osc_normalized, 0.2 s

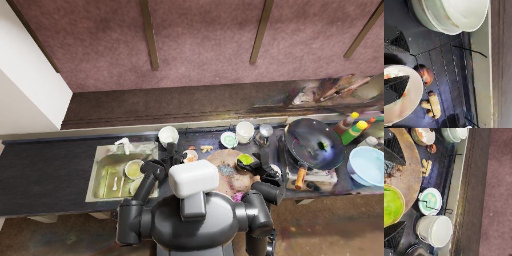R 383 -323 253, 80 24 -55, 29 -96 0, 92. L 530 42 63, 65 -42 -63, -42 -89 17, 37. Camera -147 8 1353, 56 -3 -83, -7 -100 -1

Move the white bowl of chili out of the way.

[0.000, 0.000, 0.000, 0.000, 0.000, 0.000, -1.00, -0.002, -0.010, -0.040, -0.001, -0.006, 0.004, 0.35]
